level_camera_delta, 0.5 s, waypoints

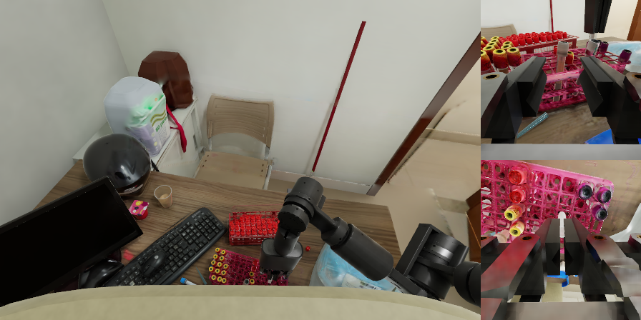R 99 736 218, -1 100 0, 100 1 -8, 3. L -23 762 139, 56 13 82, 83 0 -56, 31. Base. Camera 865, 0 73 68, 100 -1 0

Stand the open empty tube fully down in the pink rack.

R500538500500500500497 L500500500500500500501
